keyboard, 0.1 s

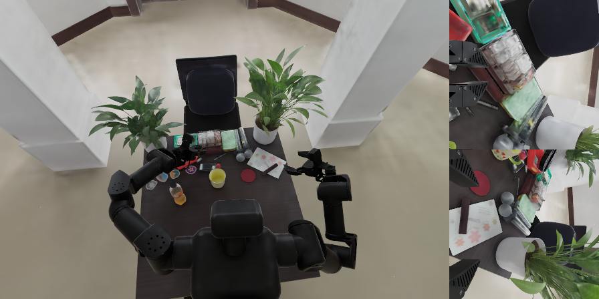R 339 1106 599, -54 58 61, 75 0 66, 108. L -139 1208 726, 39 70 60, 86 -5 -50, 24. Camera 1323, 0 86 51, 100 0 0

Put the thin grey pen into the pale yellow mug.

L> d15 f10 w2 e5 j1 x1
